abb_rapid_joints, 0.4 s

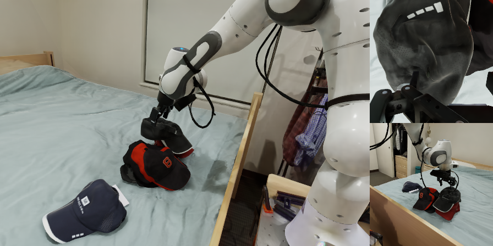R joints -25 26 6 -115 -6 159 -13, 642 -228 172, 29 -10 -95, 4 99 -9, 87. Camera 193 529 578, 36 -84 -42, -90 -43 10
MoveAbsJ [-25.4,26.2,5.8,-115.4,-5.8,159.1,-12.8], vmax, fine, tool0;
g_MoveTo 87.4;

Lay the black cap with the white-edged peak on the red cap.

MoveAbsJ [-26.7,15.8,7.2,-119.3,-2.9,151.7,-15.0], vmax, fine, tool0;
g_MoveTo 87.5;
